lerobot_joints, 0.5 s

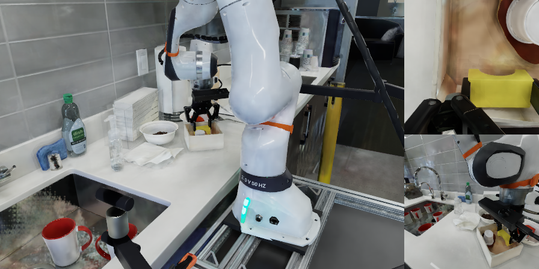R joints 1 21 -39 -136 25 150 -19, 381 -335 48, -1 -2 -100, 65 76 -2, 60. Camera -239 672 526, 48 -78 -39, -85 -52 0
{"j1.pos": 0.8, "j2.pos": 20.8, "j3.pos": -39.4, "j4.pos": -135.6, "j5.pos": 24.5, "j6.pos": 150.0, "j7.pos": -18.5, "grip.pos": 68}

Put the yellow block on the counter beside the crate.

{"j1.pos": 8.6, "j2.pos": -6.4, "j3.pos": -49.3, "j4.pos": -149.1, "j5.pos": -8.2, "j6.pos": 144.5, "j7.pos": 6.7, "grip.pos": 22}
